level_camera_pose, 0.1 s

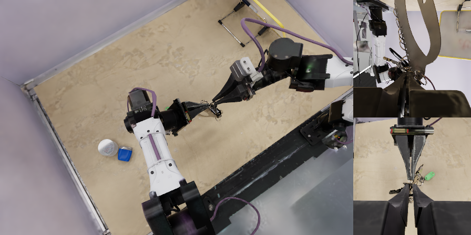R 116 599 202, -90 25 -35, -36 0 93, 7. L 81 624 186, 82 46 32, -38 3 93, 2. Camera 809, 0 97 24, 100 0 0
R529650300410525465464500593007 L520656297582546532462503593002

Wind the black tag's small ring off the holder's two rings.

L521655297585541533462502593000
